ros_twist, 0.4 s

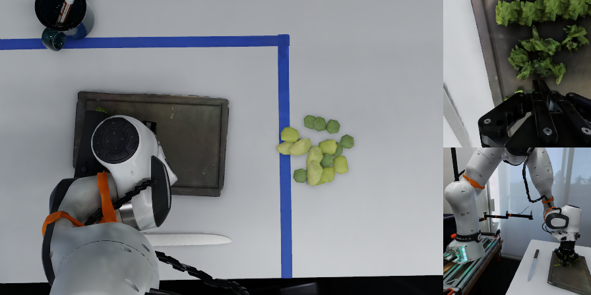R 529 105 29, -1 0 -100, 95 -31 -1, 8. Camera 450 -32 1117, 7 -1 -100, -15 -99 0

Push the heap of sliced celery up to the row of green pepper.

twist: {linear: {x: 0.000, y: 0.001, z: 0.000}, angular: {x: 0.00, y: 0.00, z: 0.00}}
gripper: {position: 0.008}
